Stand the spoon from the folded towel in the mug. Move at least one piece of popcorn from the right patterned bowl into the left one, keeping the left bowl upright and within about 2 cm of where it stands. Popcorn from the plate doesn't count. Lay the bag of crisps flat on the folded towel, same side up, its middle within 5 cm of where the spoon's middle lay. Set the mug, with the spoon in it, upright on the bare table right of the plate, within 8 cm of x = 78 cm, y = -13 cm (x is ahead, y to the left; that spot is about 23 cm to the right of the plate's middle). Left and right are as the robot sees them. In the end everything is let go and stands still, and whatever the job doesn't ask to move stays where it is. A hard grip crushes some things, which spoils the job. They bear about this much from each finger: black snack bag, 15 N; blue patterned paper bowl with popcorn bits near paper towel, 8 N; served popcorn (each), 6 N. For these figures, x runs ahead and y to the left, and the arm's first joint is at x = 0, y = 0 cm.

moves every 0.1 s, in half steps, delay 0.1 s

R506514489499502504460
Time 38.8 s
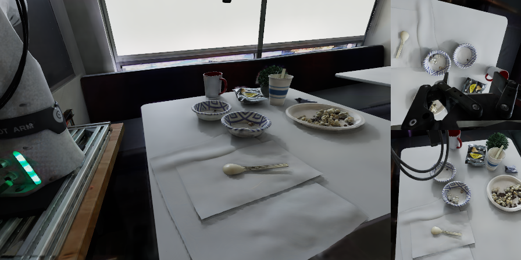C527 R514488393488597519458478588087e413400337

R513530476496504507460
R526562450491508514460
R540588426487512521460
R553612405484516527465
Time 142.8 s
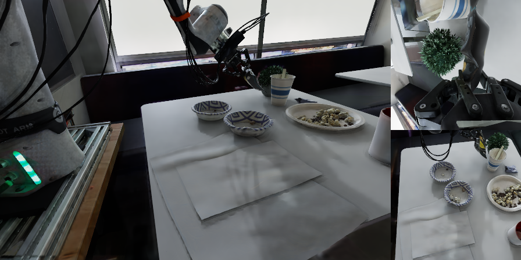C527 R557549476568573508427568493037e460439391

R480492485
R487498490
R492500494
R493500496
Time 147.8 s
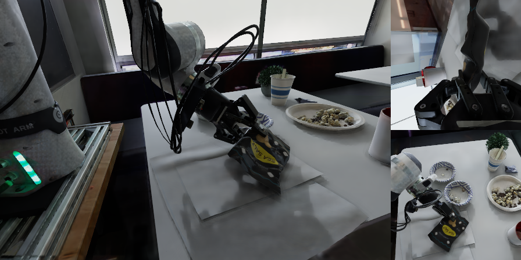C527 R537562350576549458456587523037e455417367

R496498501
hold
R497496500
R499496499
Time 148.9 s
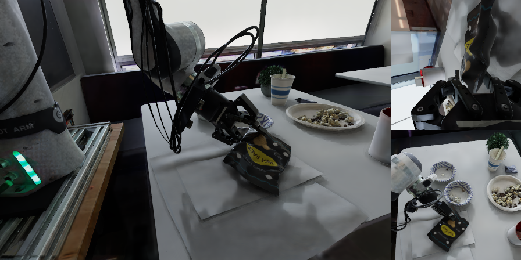C527 R537562350576550459456586524052e455417367

hold
hold
hold
hold
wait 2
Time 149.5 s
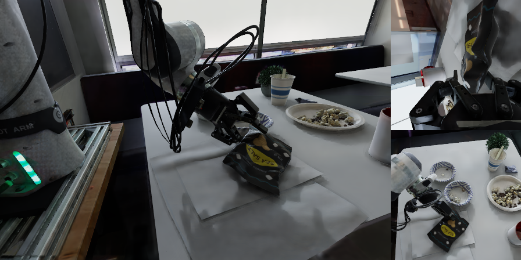C527 R537562350576550459456586524055e455417367

hold
R494502503
R489504508
R476506515
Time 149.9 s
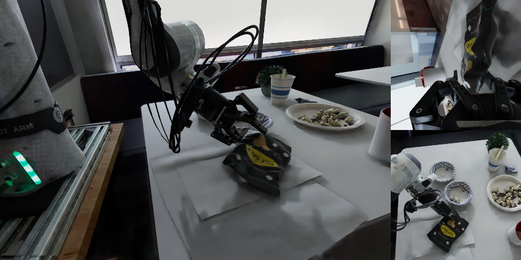C527 R536562350576550459456586524055e455417367

R466508522
R450504534
R437500541
R435460543
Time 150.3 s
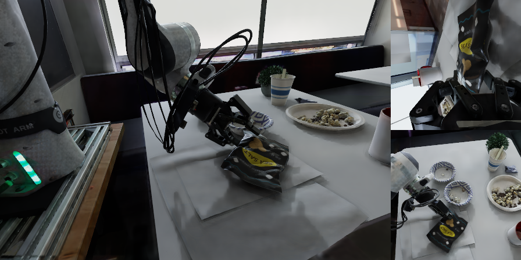C527 R532563352575552460454585524055e453416367

R437420538499502493500
R450384529497502494500
R460360519
R470372509
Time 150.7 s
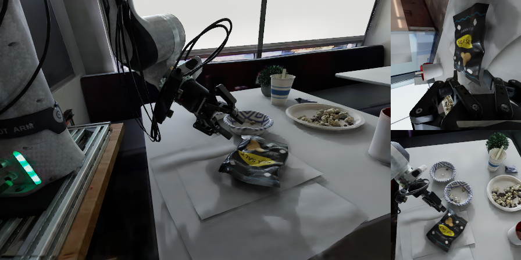C527 R524556358575552459454586524055e446411363

R474394502
R480430497
R486462494
R490482493
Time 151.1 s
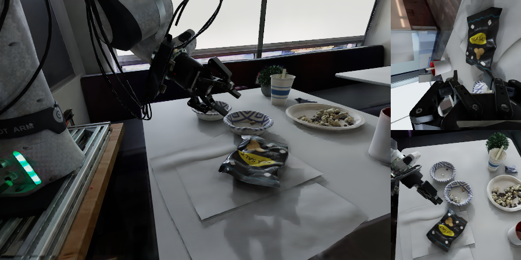C527 R522542360576552461455586525055e434403350

R496492493494502497500
R499494493494504497500
R500494494494504497500
R500496497
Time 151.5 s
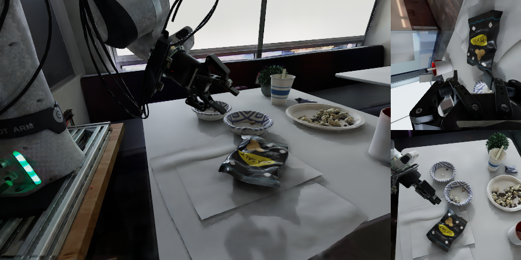C527 R521541359576551460455586525055e432403348

hold
R501500504
R501502504
R501502504
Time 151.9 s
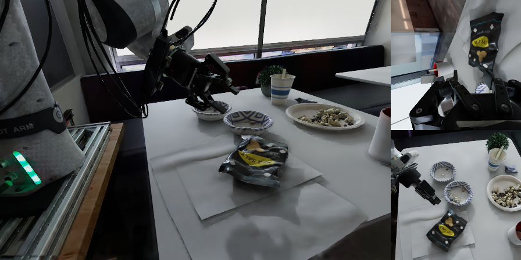C527 R521540359576550458456587524055e432403349

R503502503
R501502501
hold
hold
